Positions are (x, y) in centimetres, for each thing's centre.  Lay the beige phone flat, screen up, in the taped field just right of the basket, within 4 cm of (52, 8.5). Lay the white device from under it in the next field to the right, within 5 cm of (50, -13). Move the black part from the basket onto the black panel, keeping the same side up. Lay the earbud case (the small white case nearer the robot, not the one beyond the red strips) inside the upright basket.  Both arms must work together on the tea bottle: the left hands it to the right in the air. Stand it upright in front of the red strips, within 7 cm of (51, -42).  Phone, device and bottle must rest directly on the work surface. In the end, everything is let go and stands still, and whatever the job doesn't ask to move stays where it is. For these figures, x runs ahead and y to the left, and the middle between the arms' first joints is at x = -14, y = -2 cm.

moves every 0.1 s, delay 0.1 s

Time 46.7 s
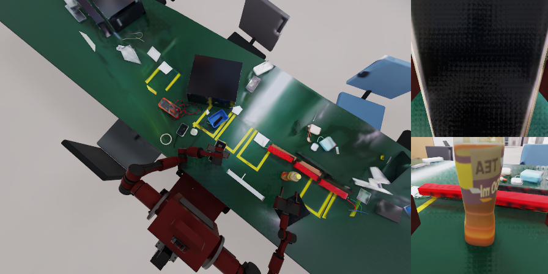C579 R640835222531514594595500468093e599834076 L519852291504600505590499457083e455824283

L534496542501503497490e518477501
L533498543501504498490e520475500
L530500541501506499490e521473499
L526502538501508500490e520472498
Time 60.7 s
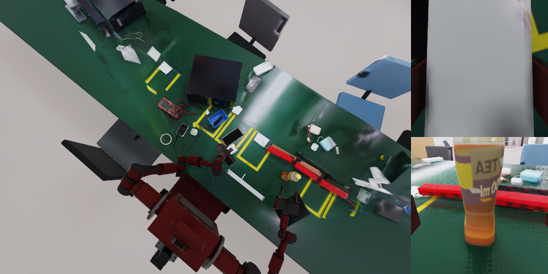C579 R640835222531514594595500468092e599834076 L546854289538588528558501419063e454833270

L553504486500504500490e528470502
L550504487500504500490e528468502
L546504488e527467500
L542505490499502500490e525466499
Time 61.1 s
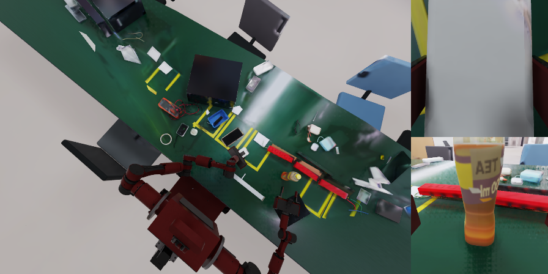C579 R640835222531514594595500468092e599834076 L566857283539589526554501416063e465820270

L538505493e524466497
L532504496500499500490e522467496
L527503498e520468495
L523502501500498499490e517470495
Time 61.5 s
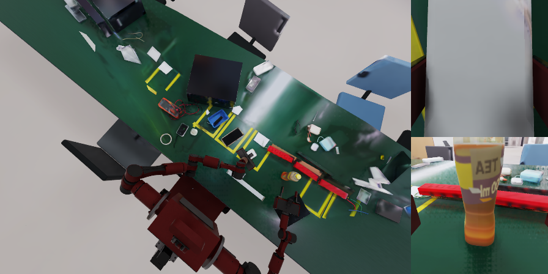C579 R640835222531514594595500468092e599834076 L580860281538589525554501416063e474807269

L519500503e514473495
L514499504500498500490e512476495
L510499505500497500490e510480495
L508499504e506487496
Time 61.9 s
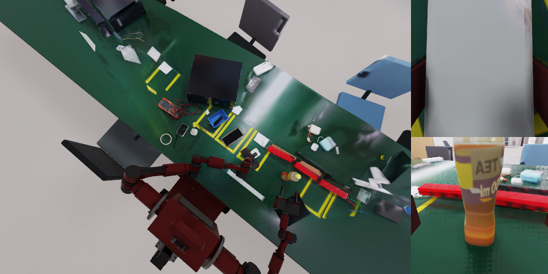C579 R640835222531514594595500468092e599834076 L586861283537589526558500418063e479797267

L505499502e503494498
L502498500e500499501
hold
hold
